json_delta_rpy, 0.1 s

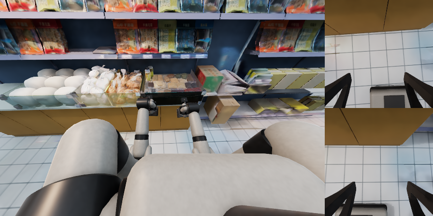R 546 -110 85, 56 -3 -83, 4 -100 7, 70. L 524 148 119, 50 -1 -86, -1 -100 1, 74. Base. Camera 65 61 643, 70 0 -72, 0 -100 0

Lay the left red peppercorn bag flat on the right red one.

{"right": {"position": {"x": -5.4, "y": 9.3, "z": 2.4}, "rotation": {"roll": -0.8, "pitch": 1.6, "yaw": -0.3}, "grip": 0.79}, "left": {"grip": 0.84}}
